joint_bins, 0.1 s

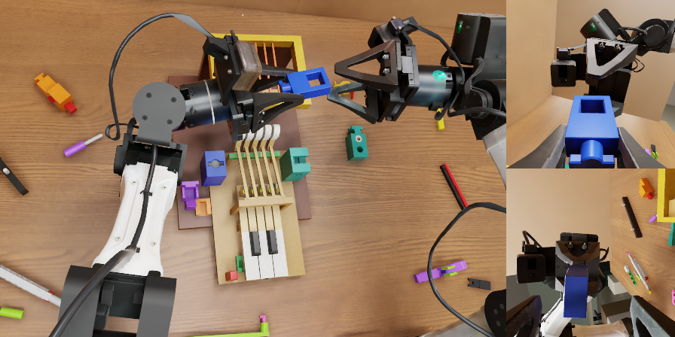R joints 4 108 103 -47 -74 44, 413 -56 343, 10 97 -21, -9 -20 -97, 66. L joints -10 104 64 61 68 -30, 404 17 338, 19 -97 14, -97 -16 18, 35. Camera 140 206 860, 27 -23 -93, -6 -97 23

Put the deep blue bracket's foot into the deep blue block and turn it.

128 128 128 127 129 128 180 128 128 128 128 128 128 0
